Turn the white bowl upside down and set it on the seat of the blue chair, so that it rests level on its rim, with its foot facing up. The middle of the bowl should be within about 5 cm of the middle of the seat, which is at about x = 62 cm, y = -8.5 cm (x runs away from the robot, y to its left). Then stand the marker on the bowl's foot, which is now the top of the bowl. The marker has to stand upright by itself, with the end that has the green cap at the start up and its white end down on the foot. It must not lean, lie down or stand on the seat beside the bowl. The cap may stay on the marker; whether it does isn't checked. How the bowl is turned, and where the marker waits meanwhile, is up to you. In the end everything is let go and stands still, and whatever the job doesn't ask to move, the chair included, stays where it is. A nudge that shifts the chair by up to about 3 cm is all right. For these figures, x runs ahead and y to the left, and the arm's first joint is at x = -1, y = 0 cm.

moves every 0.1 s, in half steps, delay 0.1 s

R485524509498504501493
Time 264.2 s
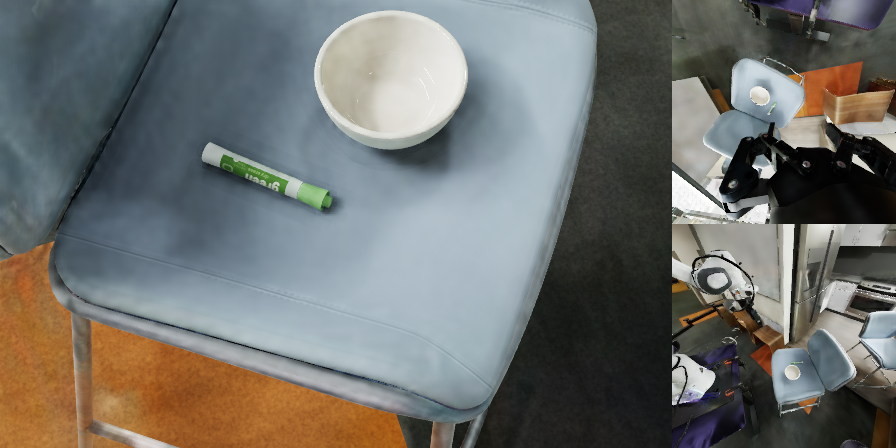C563 R549587324480597513510515402089e670480338

R470548520498508501493
R456570531497512502494
R462562530498510501500
R459566529498510501494
R454568528499512503494
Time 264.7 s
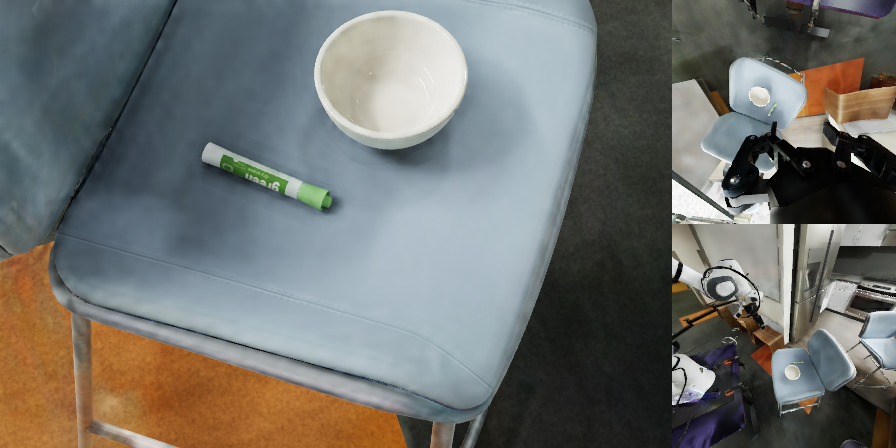C563 R545595327481597512507513401081e661479338

R447572532499514503495
R456554524499512503500
R450558522498512501493
R446560523498512504493
R439570527498512504494
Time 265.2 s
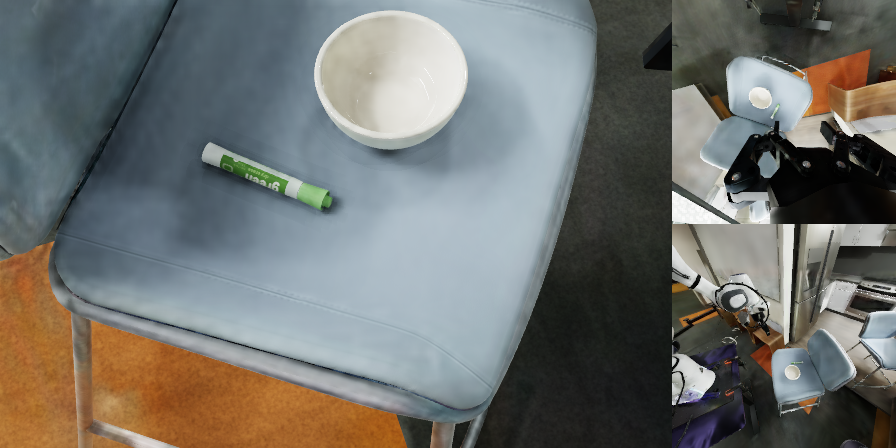C563 R539607332481597512501512401072e647479339

R451556520497510502500
R448560519497510502493
R445564521497512502493
R439572527498514504494
R450558522497512502500
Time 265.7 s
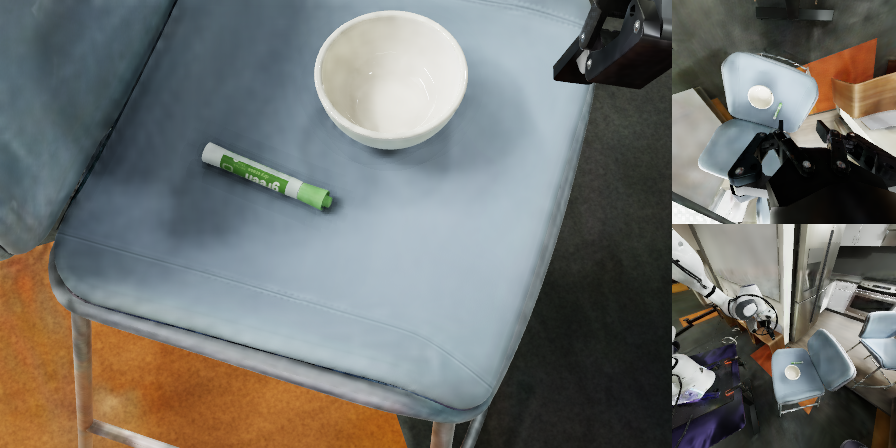C563 R531618336480597512495511401062e632481343

R448562526497512502494
R445566528497512502493
R439574531496514505494
R451558524498510504500
R450564522497510502493
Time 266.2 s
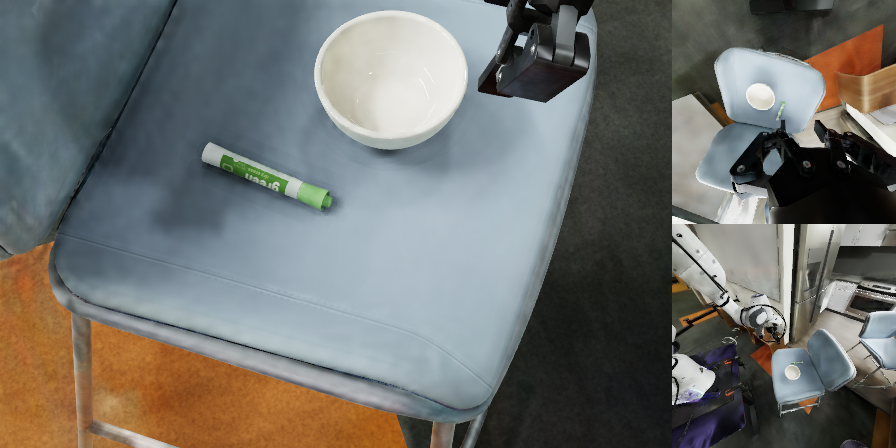C563 R524629341481597511488509401056e618487347

R446568523497512502493
R439574527498514504494
R451560520498510504500
R449564521498510504494
R446568523498510504494
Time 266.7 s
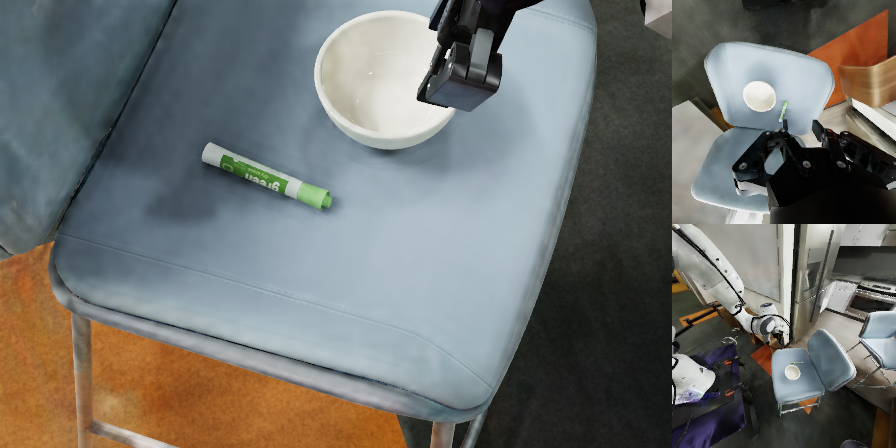C563 R517641346481598510482507402048e605495350

R440574528499512503495
R452560521499510503500
R450566522500510504500
R447570524500510504500
R441576530499512505500
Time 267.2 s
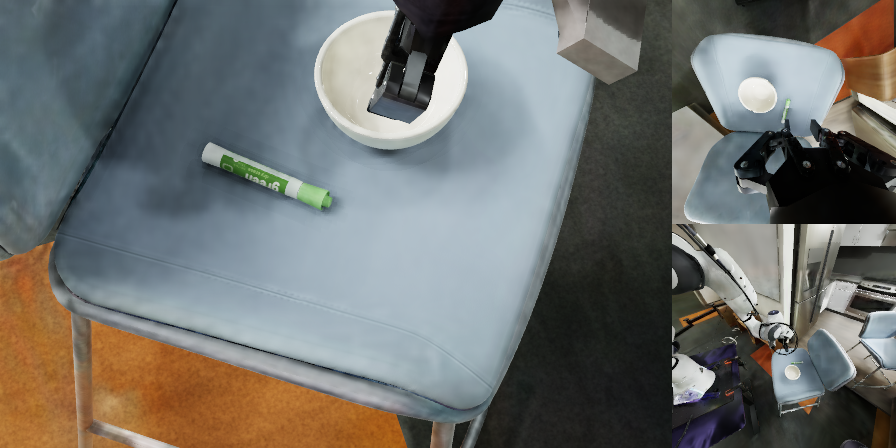C563 R510652350481598510476505403042e596504352

R450560522499510503500
R450566525499510503500
R448570526498512504500
R442578532498514504500
R453562526498512504500
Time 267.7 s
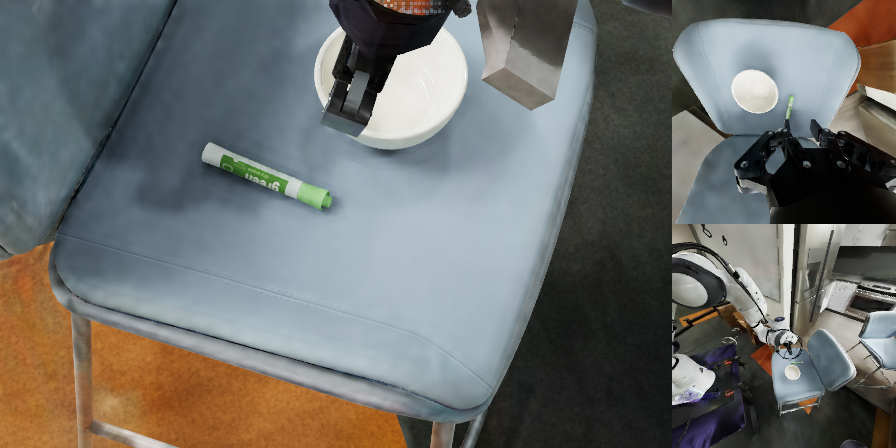C563 R502663355481598510470504405042e587514353

R451566527498512504500
R447570529496514505500
R444574531496514505500
R454564528496512505500
R457560525498510504500
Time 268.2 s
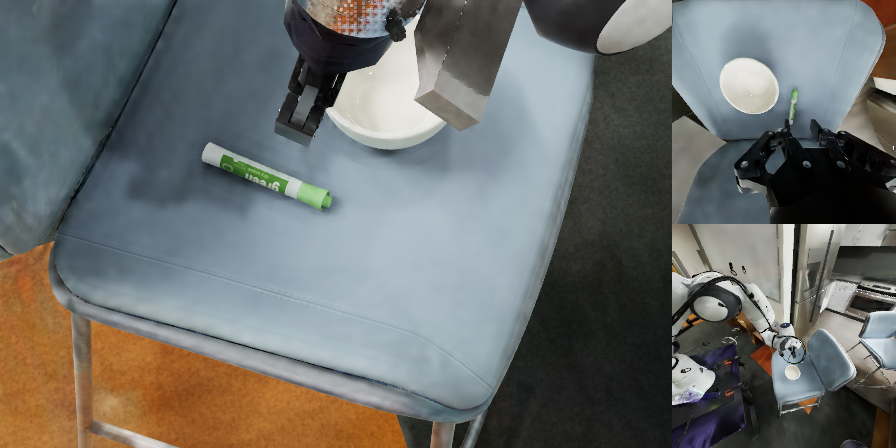C563 R495674360481598510464503407042e581526355

R461552521498510504500
R464546517498510504500
R468540517497508502500
R474536515497508502500
R478530513498506501500
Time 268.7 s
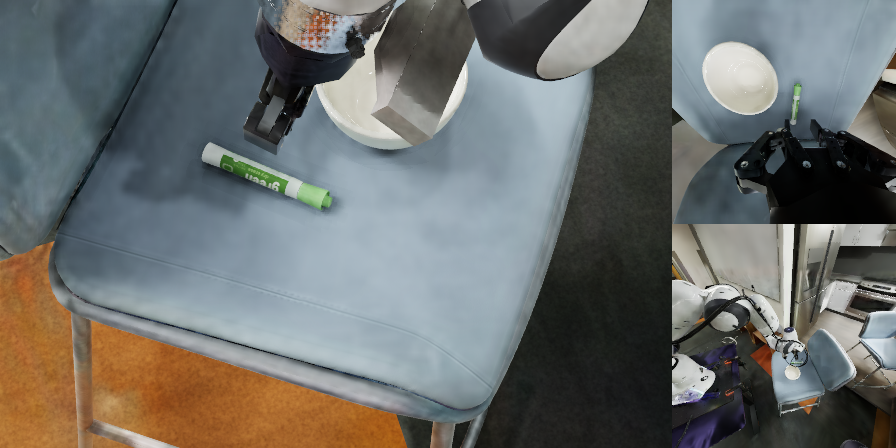C563 R490682363480597510460501408042e578535357

R481526511
R483524507
R486524508497506499500
R486524508497506499500
R491520508
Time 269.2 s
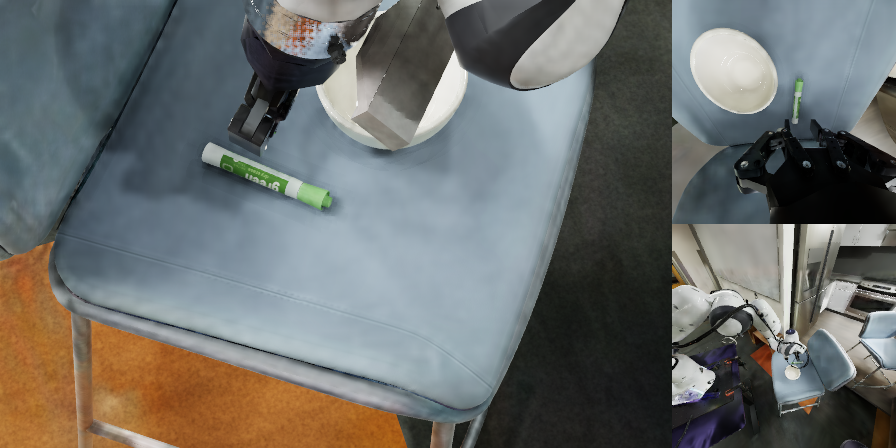C563 R487685364479597510459501409042e576539358

R493516504
R497510502
R498508501
R501506502
R501506502
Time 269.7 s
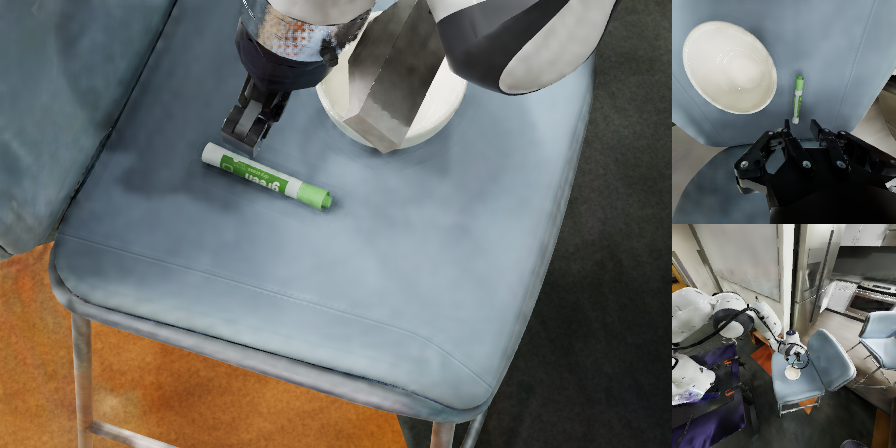C563 R486687365479597510458500409042e576541358

R503506501
R501506502
hold
hold
hold
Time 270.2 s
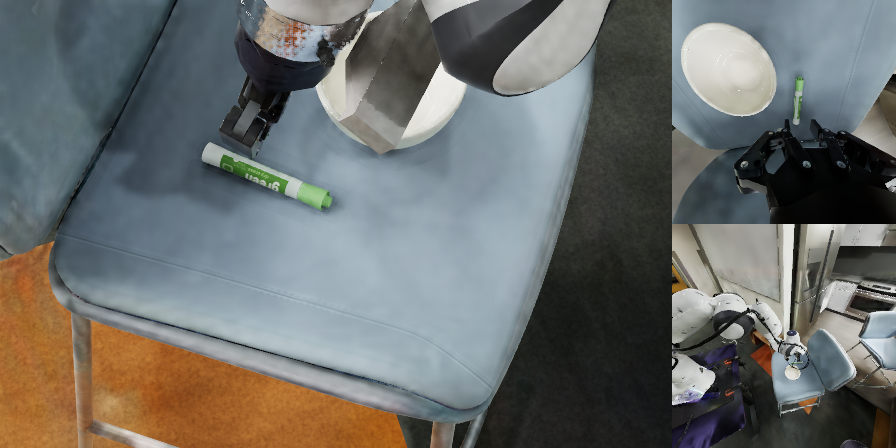C563 R486688365480597510456500410042e576542359

hold
hold
R502520496
R502542492
R498560489500498500500
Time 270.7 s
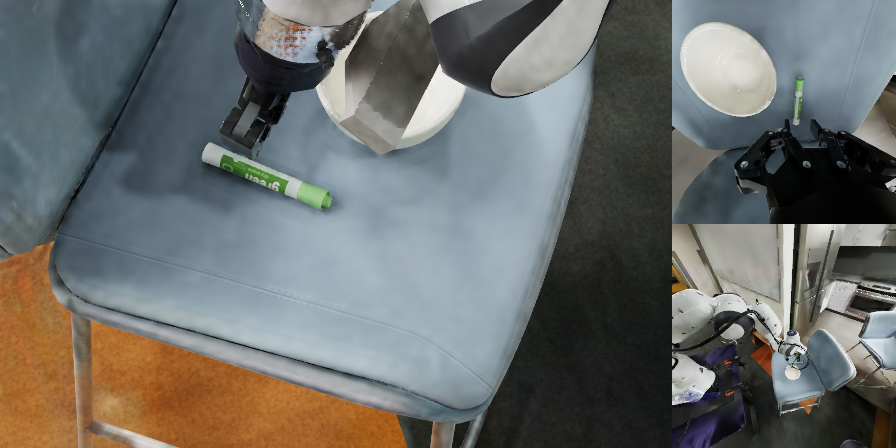C563 R486689365480598509457500410042e576544359

R495572487
R485576490501496502500
R478576494
R476564498
R477552500
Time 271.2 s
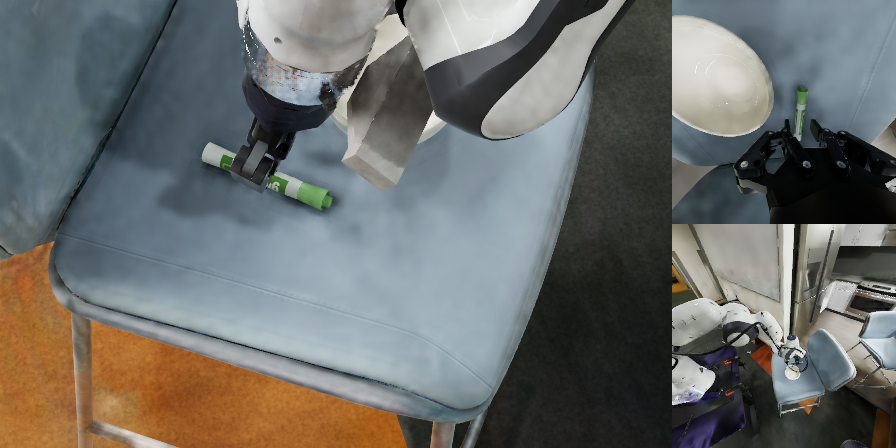C563 R487701364482598509457500410042e574553359

R479536501
R483524499
R486512499
R489506497
R491502496
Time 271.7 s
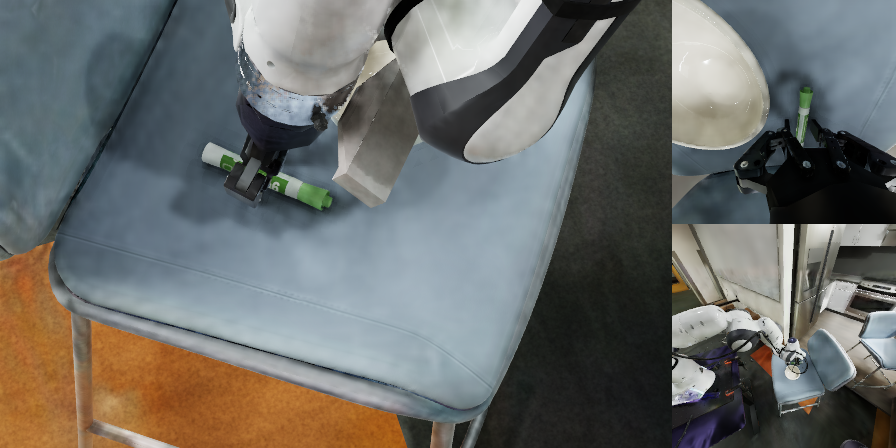C563 R485707364481598509458500409042e574561358

R495502496
R497502495
R498502497
R498502497503498501460
R499502498503498501460
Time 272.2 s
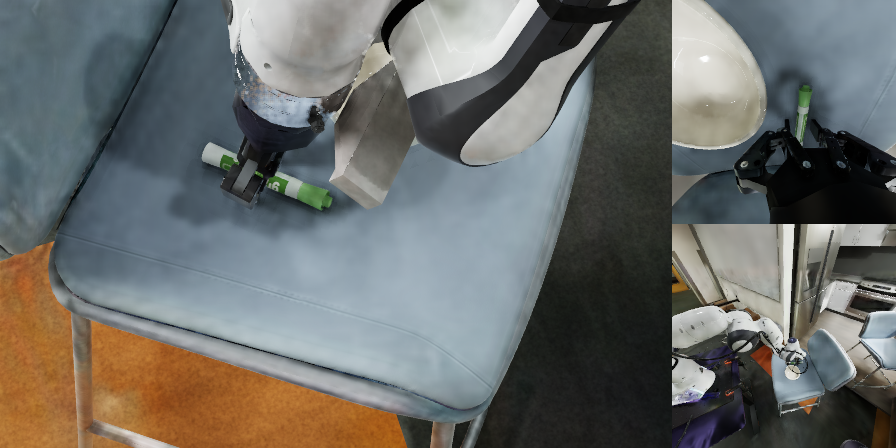C563 R484707364480598509458499409041e574562358

R500504500503500501460
R503504505502500499470
R506506510502500499479
R505506513502500499484
R506480510502500499484
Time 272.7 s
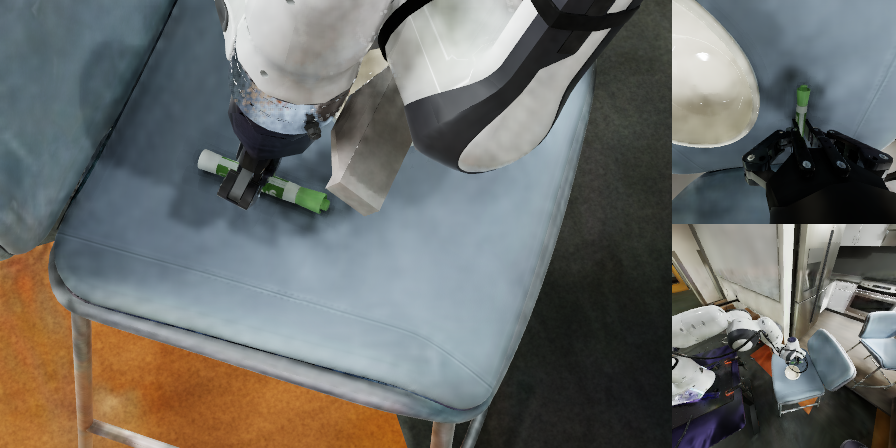C563 R483707363480598509459500409016e574562357

R505456509500500500484
R476438495499510498490
R448420479498520497490
R432450468497526495490
R424486459495530496490
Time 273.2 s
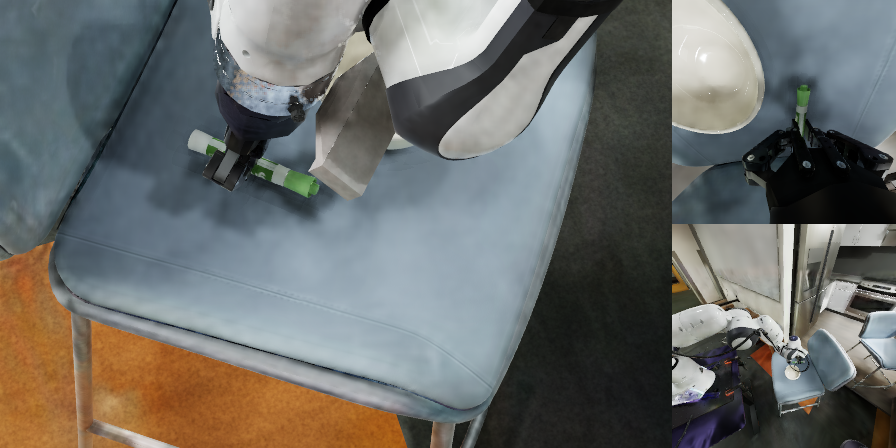C563 R480702365481598511454501411016e574561357

R442510460495524499490
R459530471496518500490
R475538485497512502490
R482528492496508505490
R483516494496508505490
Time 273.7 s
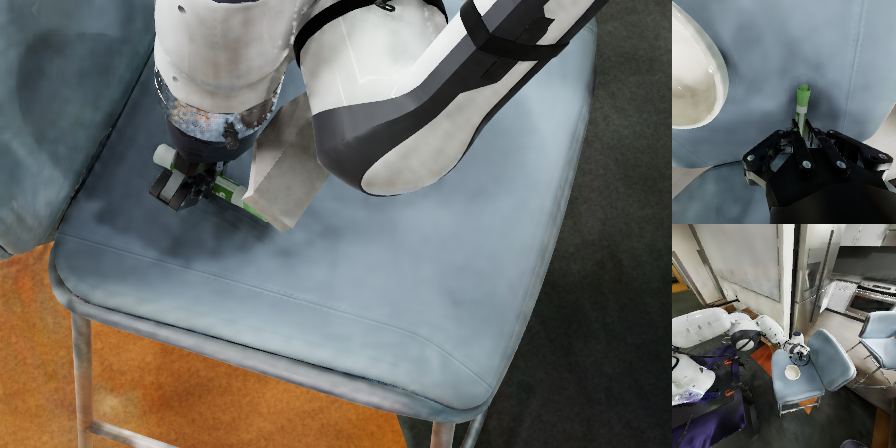C563 R473704361485598512446502416016e573567352

R482502492496506505490
R482494492496506505490
R484494493497506502490
R488494491497506502490
R488494491497506502524
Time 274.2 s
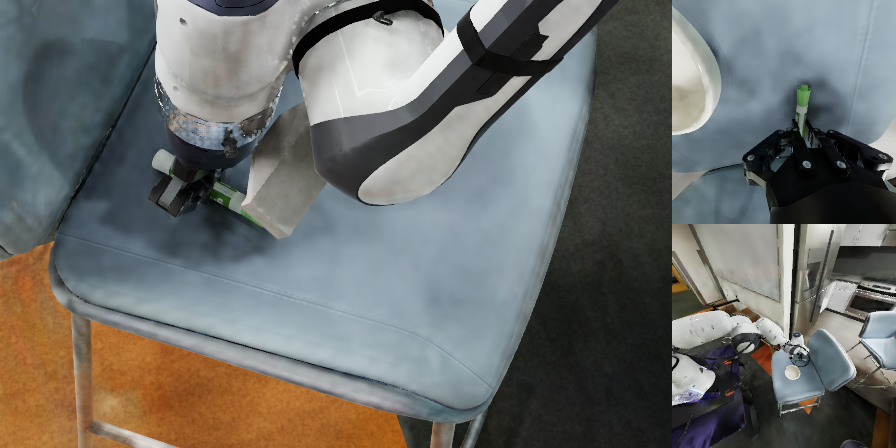C563 R473707361484598513446502416016e574571352

R489496490497506502524
R492496491497506502524
R496496493497504502516
R501448495497502499508
R509402495
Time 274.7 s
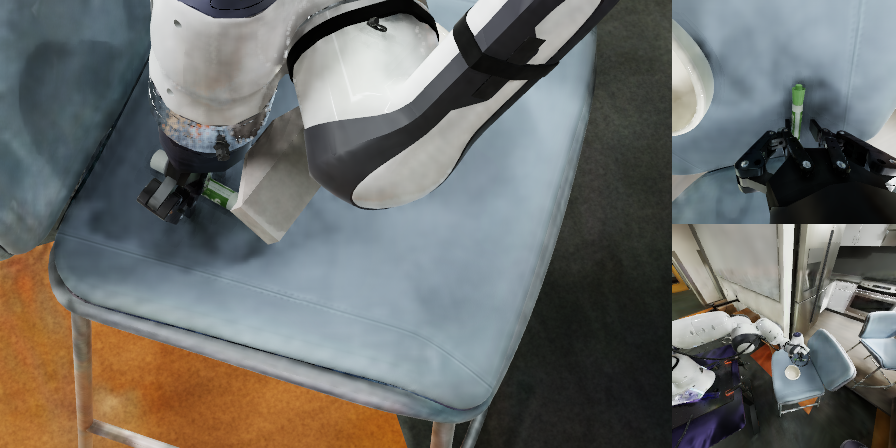C563 R471706360483598512444500417040e574570352

R511358498
R521328499
R532364499
R544412500500500493500
R550460498499500494500
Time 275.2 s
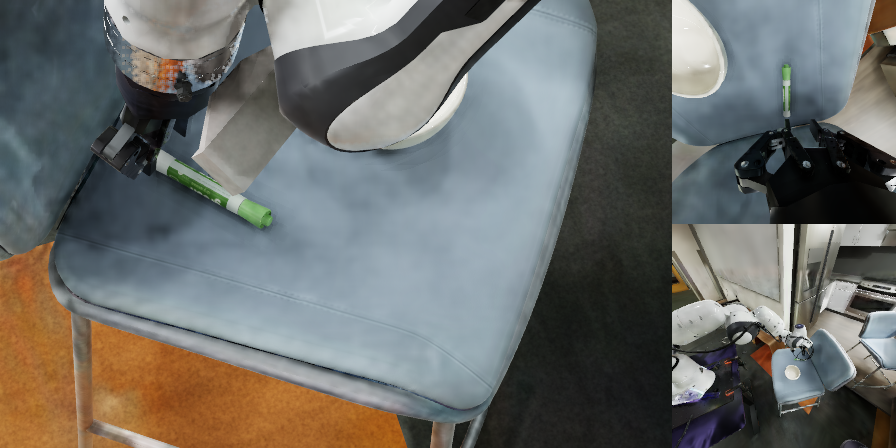C563 R466685360481597512444499417041e573556353

R548488499499498494500
R539498500
R531494501
R523492500
R522496498
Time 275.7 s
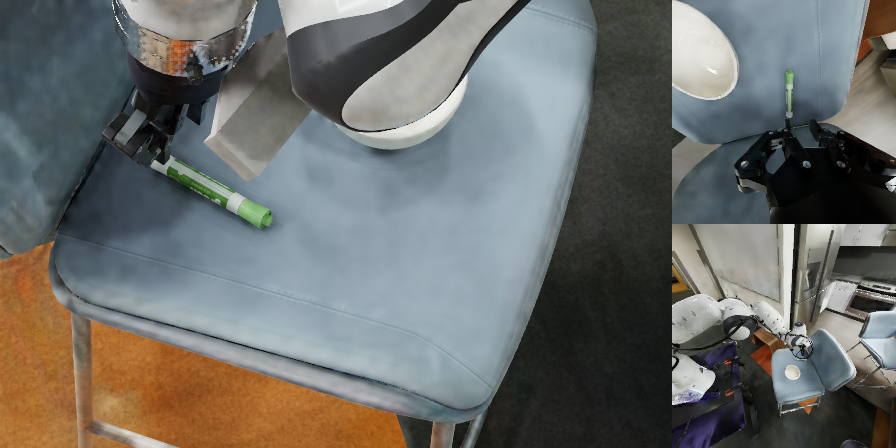C563 R469682360483598512443500418041e574550353

R522504498
R519510496
R511512498
R502508499
R497504502
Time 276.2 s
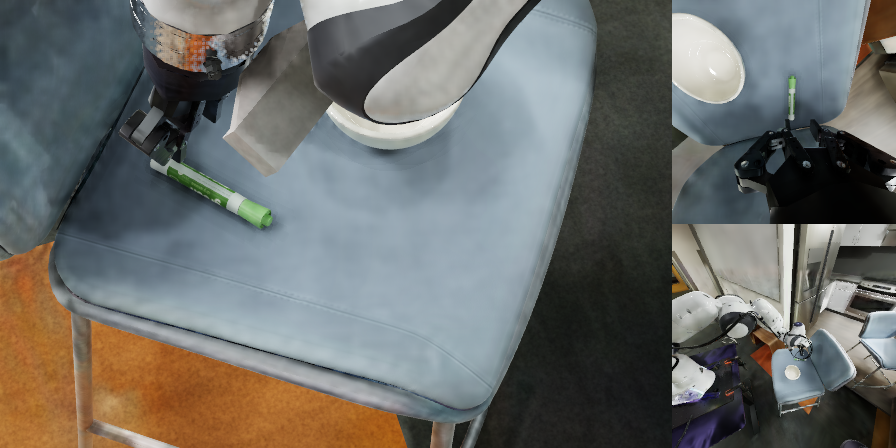C563 R473682359484598511444500417041e574546353

R494502501
R494502501
R494502501
R494502501
R494502501
R494502501
R493502500
R493502500
R496502500
R497504499
R500506500
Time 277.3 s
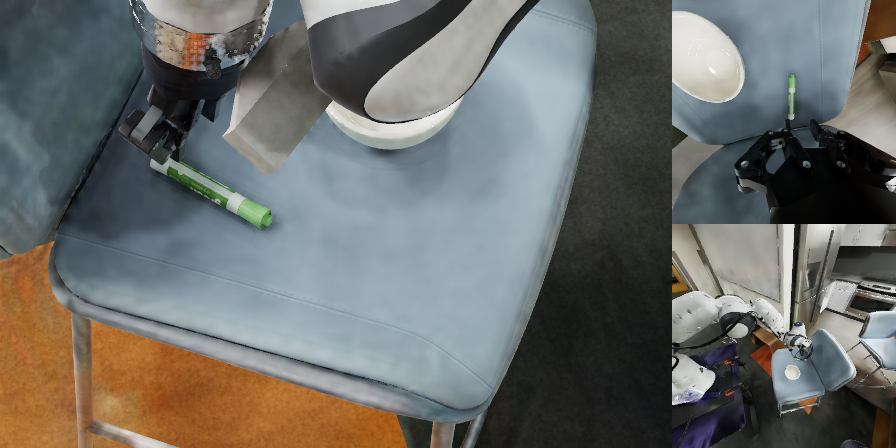C563 R472681359484598511444500417041e574546353

R500506500
R500504500
hold
hold
hold
hold
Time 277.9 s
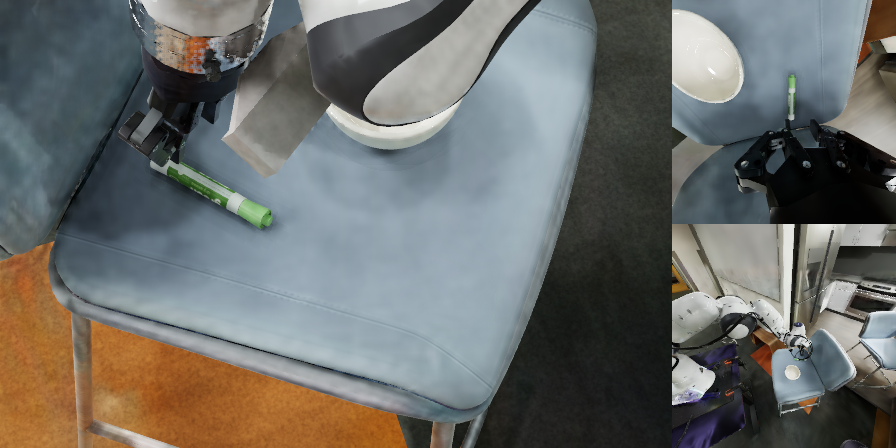C563 R472682359484598511444500417041e574547352

hold
R519498505513506506500
R536496509527512510500
R553494511537518515500
R567484507542520519500
R574472507543522521500
R576462515542524524500
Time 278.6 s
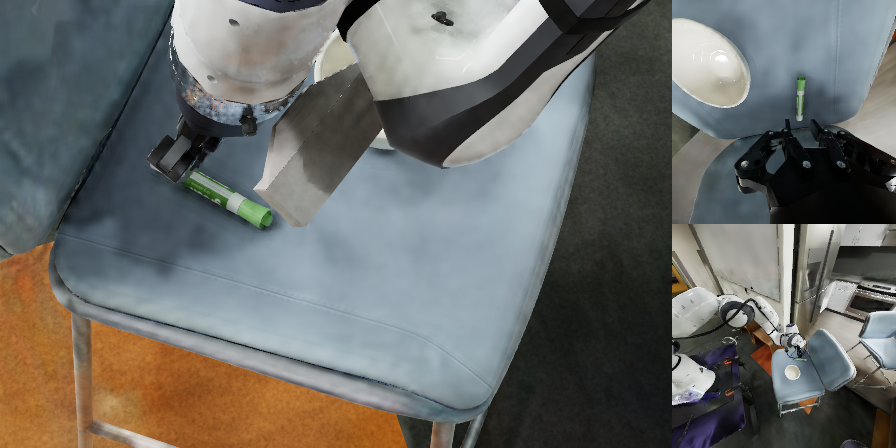C563 R477685361478593529440511421041e574547339

R575458521540524525500
R573460524540524528500
R570466524538522529500
R565472524539520530500
R557474522537516531500
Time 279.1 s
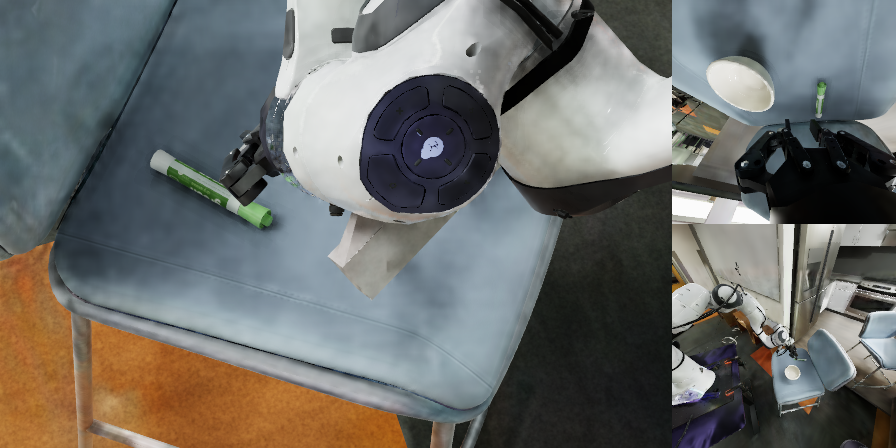C563 R490682362473578556429523434041e581548309

R547472521533514529500
R537472523528514528500
R521470520519512521500
R516468519516512519500
R513466518513512518500
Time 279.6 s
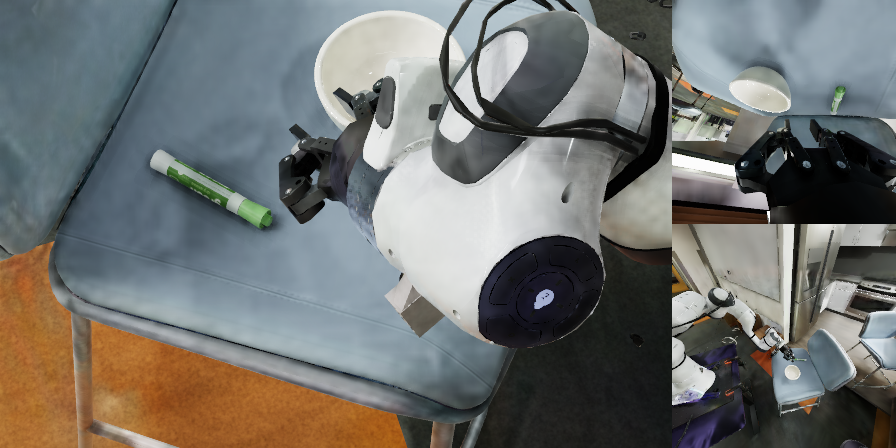C563 R499682364467562571423526442041e592559290

R515464517513512518500
R517466513515510517500
R521468511515510517500
R519468509515510517500
R511468507509508515500
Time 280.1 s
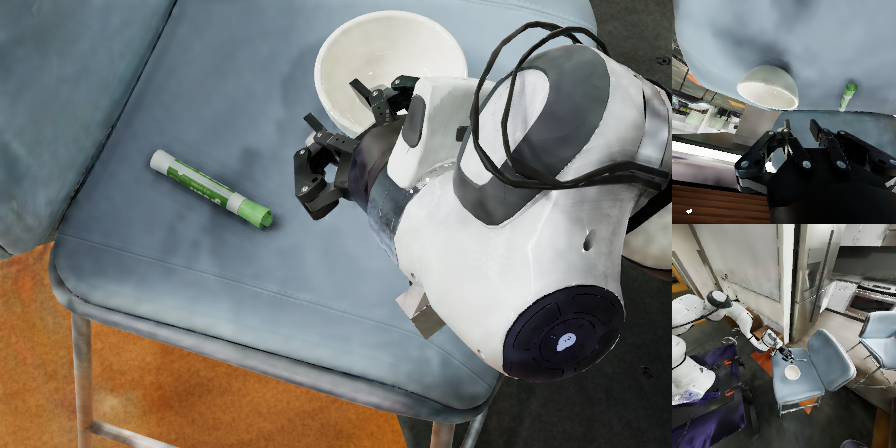C563 R502682366466554577420526446041e596564285

R506468506505506513500e514494485
R500468507502506511500e507486491
R498468508501506509500
R497468506500506507500
R499470505500506507500
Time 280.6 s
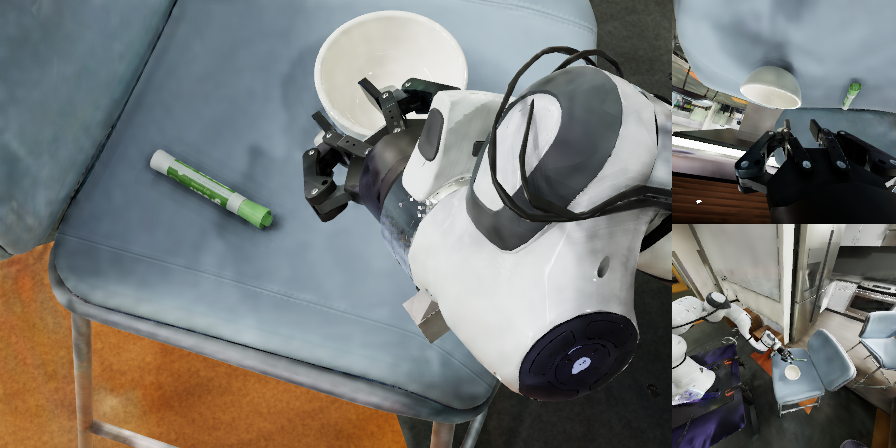C563 R503681366465551579418525448041e599566283

R501474502500504504500
R506482499
R507488496
R506492494
R504496495
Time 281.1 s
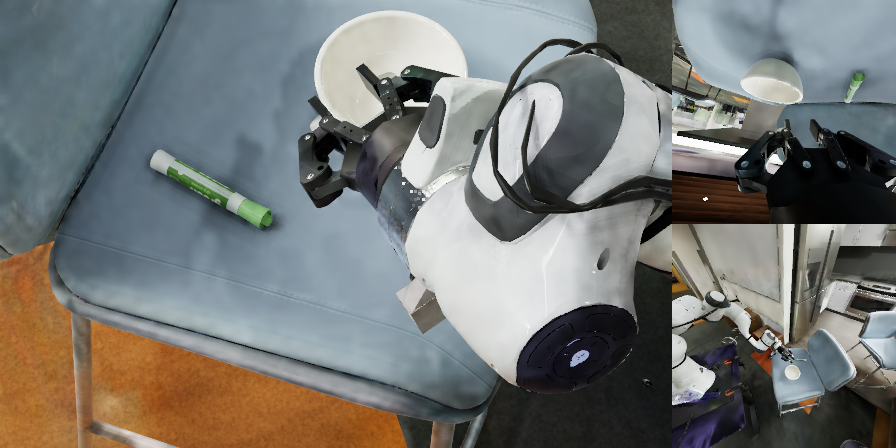C563 R503678367465549580417523450041e599565283

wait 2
R501506502
R500506500
R500506500
R500506500
R500506500
R498506501
R498504501
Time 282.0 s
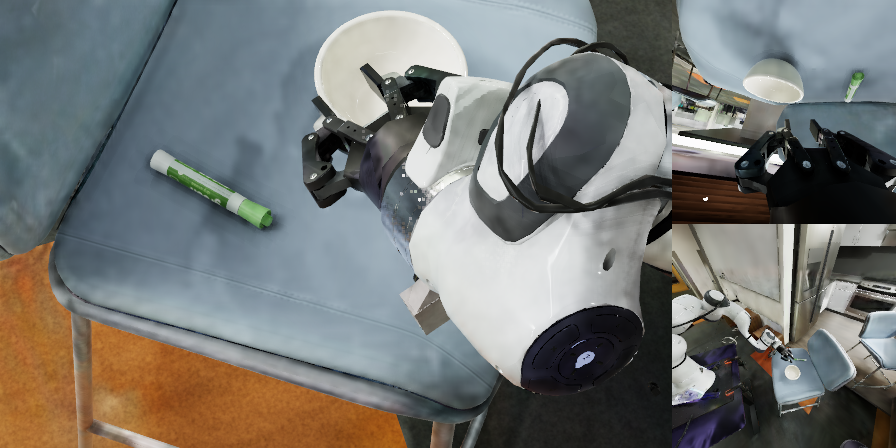C563 R503677367466550580417523450041e599564283

R498502501
R497502502
R491526517
R484550532
R475574545499500498500
R468588552
R468578540
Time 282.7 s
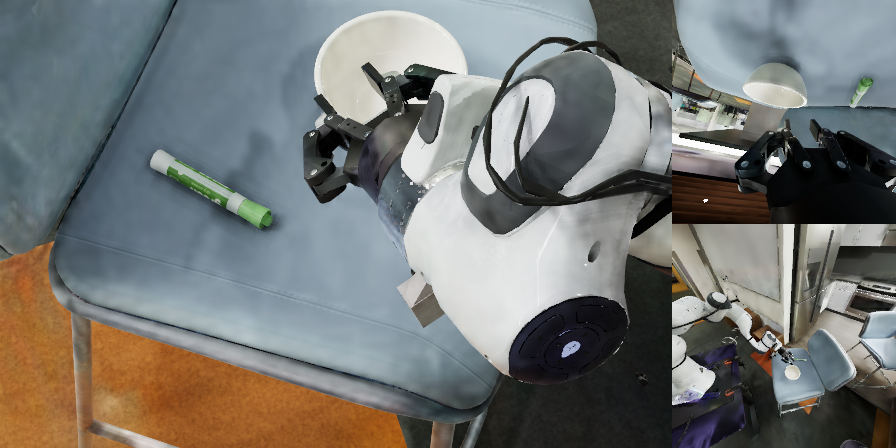C563 R503682371468550580416525451041e597567285

R470562527e467548547
R475548513e476532538
R478538506
R480528505
R485526506
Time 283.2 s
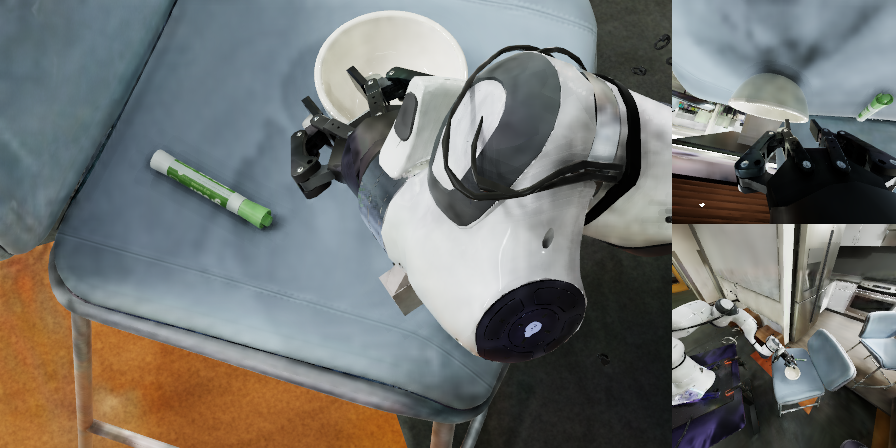C563 R500691376467551580417525450041e592574292

R489522504
R493520504e485508523
R492518502e484502521
R494516501
R494512501
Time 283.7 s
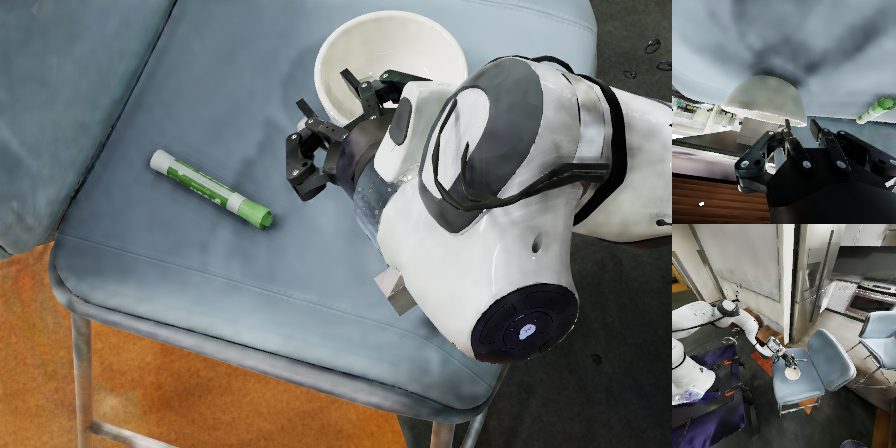C563 R499693377466550580417525450041e590575295

R495508499
R499506498500502500460e485488518
R501506497500500500460e485486518
R502504499499502498461
R501500502499502498471
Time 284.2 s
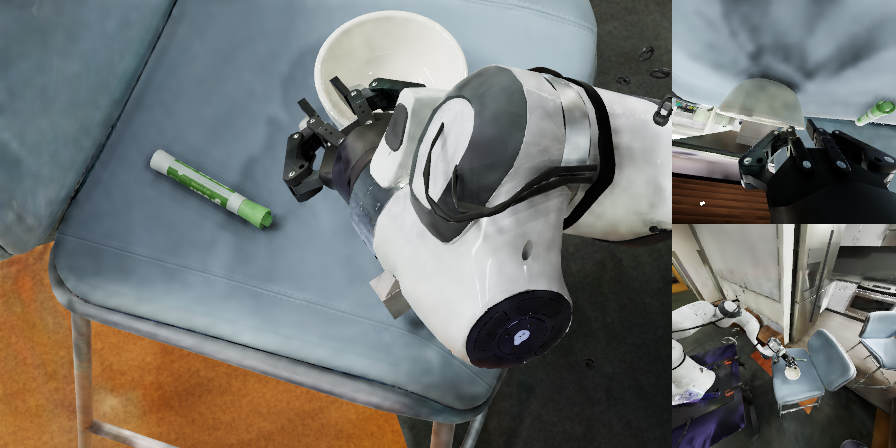C563 R498695377466550580417524450024e588574297

R501498502499500498481
R503500501502500499490
R503480498502498499492
R503460498502498499492
R511438507514490496492
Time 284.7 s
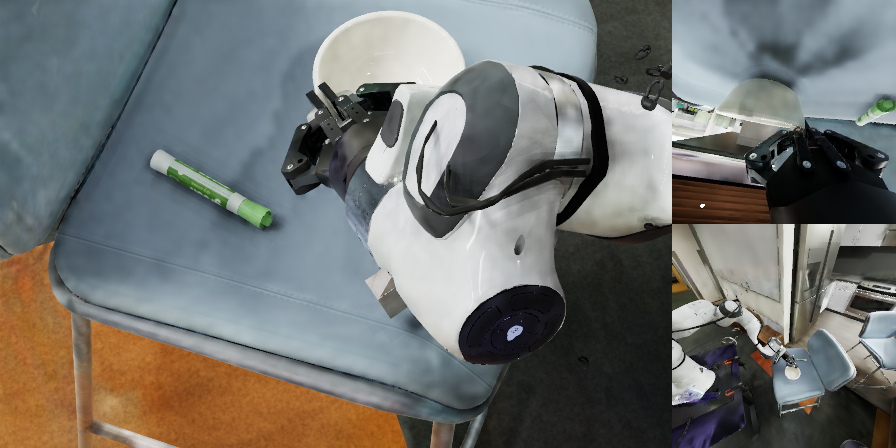C563 R498694377467550580417524450008e587572298

R520420518527480495492
R533420532538476494492
R539428538539474495492e555516435
R536442537537476496492e549522445
R521454532528482500492
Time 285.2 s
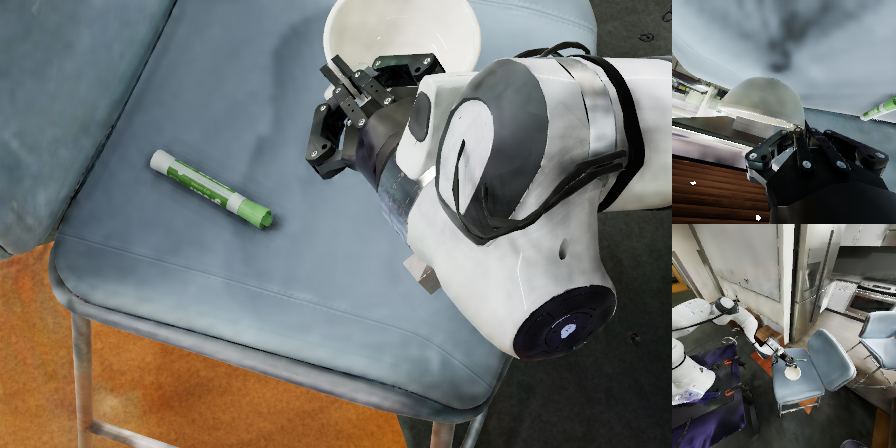C563 R502687379461541582424535446008e591571293

R512456532526486501492
R504456530525488504492
R503456528525488504492e516510484
R502458527524488505492e513506487
R504460523521488504492
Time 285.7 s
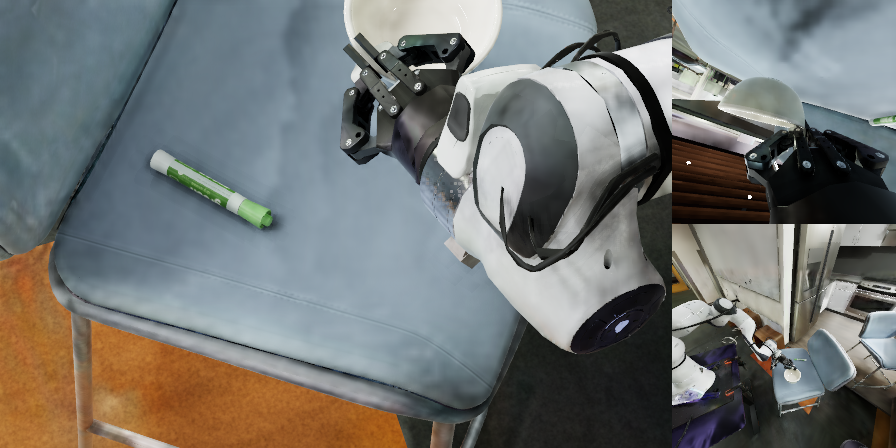C563 R506685383455532583429543445008e594573290

R509464523520492502492
R512466523519492500492e507500491
R508468521517494501492e502494496
R505472516530486473492
R504474514544482444492
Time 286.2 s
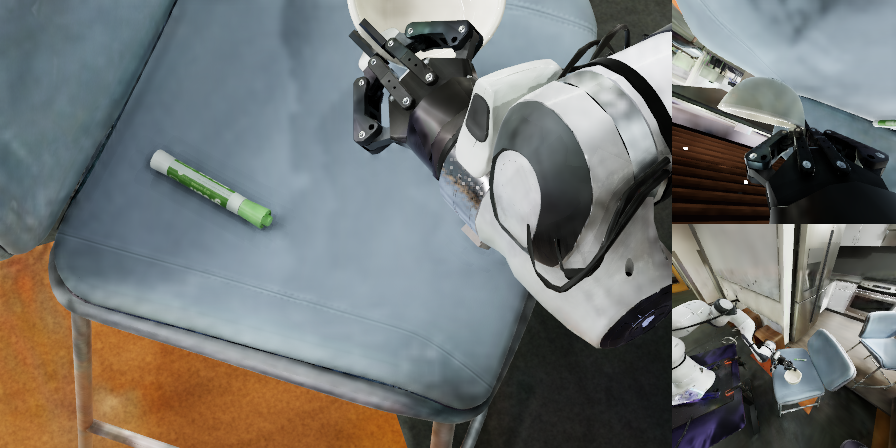C563 R507683385451526583433549445008e594573290

R502472515559476412492e476460519
R499472514570472391492e470452527
R498472515576470381492
R498472515579470374492
R498474515582468372492
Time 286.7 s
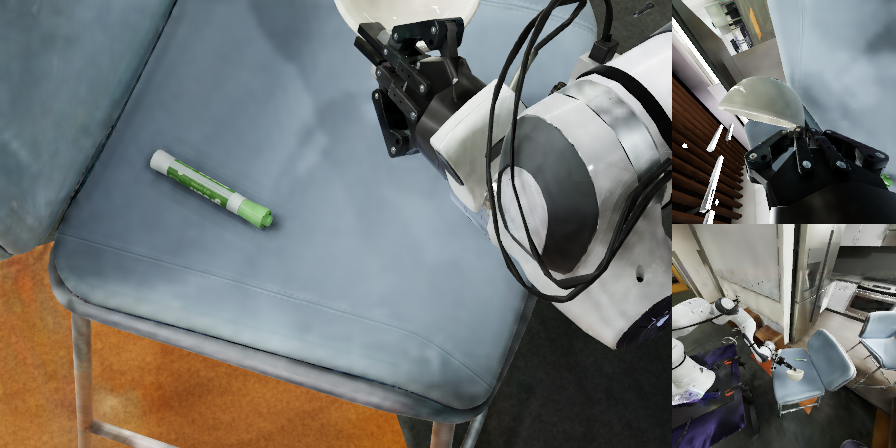C563 R508683385449524583484592463008e591570292

R499478514585466368492e475462529
R501480513585464366492e477466528
R502482515586466363492
R502480515587466360492
R502480515590464358492
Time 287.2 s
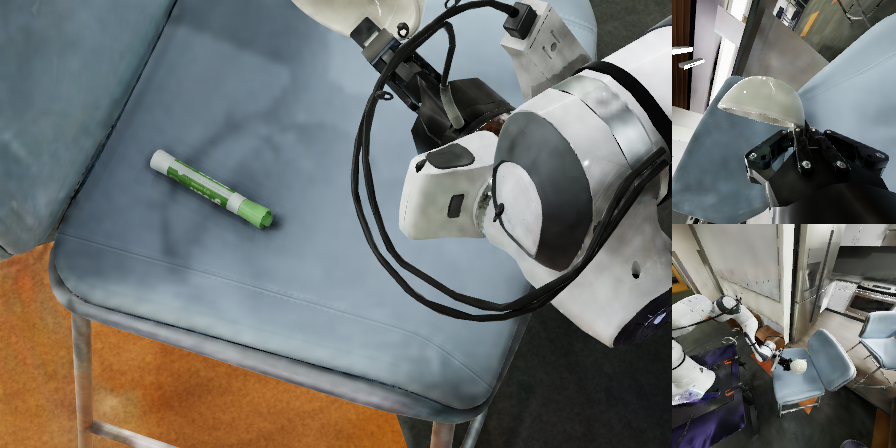C563 R507682385449524583558581512008e587565296

R502482515591462355492
R505484516593462354492e488480519
R506486518588464362492e488480519
R506486518582466368492
R506486518561478406492
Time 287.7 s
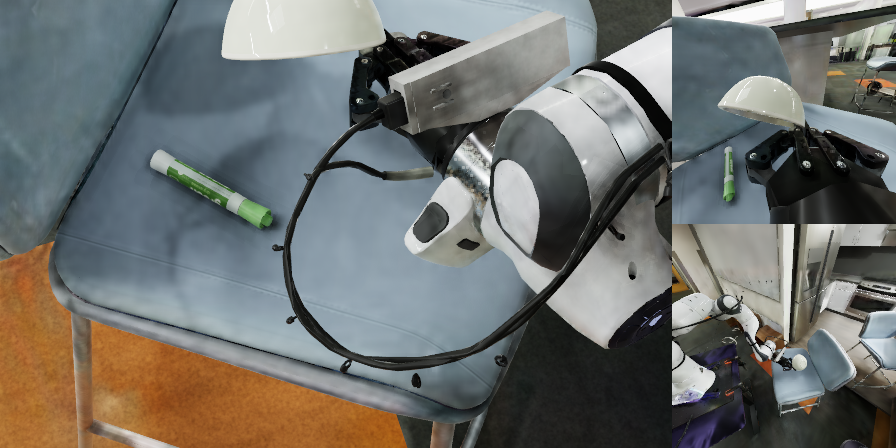C563 R507682385449523583585501552008e586563299

R506486518536488444492
R507486517520496474492
R507488517512500488492
R509488515508502493492
R508488518505504497492
